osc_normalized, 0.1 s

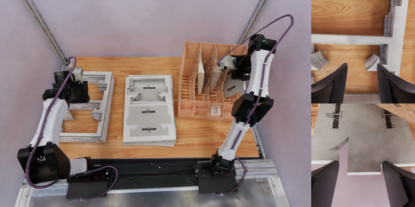R 424 -469 233, 28 -2 -96, 95 -10 28, 67. L 333 332 179, 62 -2 -78, -1 -100 2, 40. Camera -139 5 936, 49 -3 -87, -4 -100 2

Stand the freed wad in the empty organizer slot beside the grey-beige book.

[-0.033, 0.003, 0.056, -0.012, -0.087, 0.003, -0.61, 0.000, 0.000, 0.000, 0.000, 0.000, 0.000, 0.05]
